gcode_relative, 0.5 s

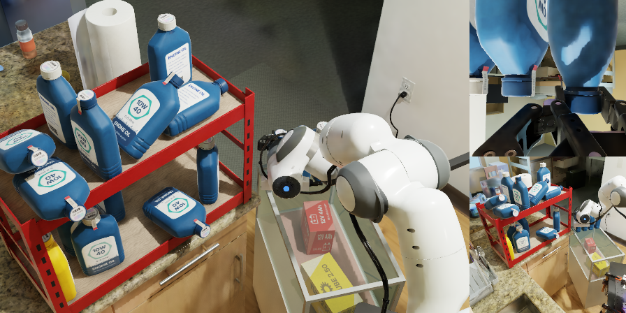R 514 -633 84, 30 -88 -37, 95 32 0, 39. Camera 198 617 1315, 24 -65 -72, -94 -35 0

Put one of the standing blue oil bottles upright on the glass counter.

G91 G1 X0.3 Y-0.6 Z0.2 A-0.1 B-0.2 C0.2 S0.3
